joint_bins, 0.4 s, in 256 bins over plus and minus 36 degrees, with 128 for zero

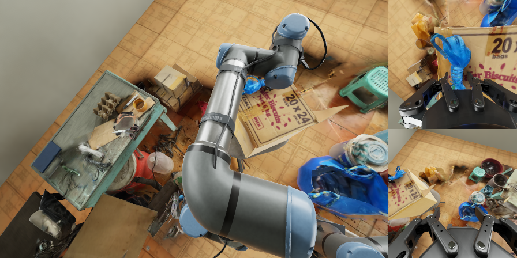R joints -73 -55 -113 -76 81 15, 379 -349 527, 47 -3 -88, -2 -100 2, 87. L joints -94 -109 -87 -74 90 50, 600 102 318, 0 0 -100, -82 -58 0, 53. Camera 173 242 1047, 22 15 -96, 21 -97 -11

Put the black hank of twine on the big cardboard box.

128 128 128 128 128 128 254 129 132 143 109 128 129 155
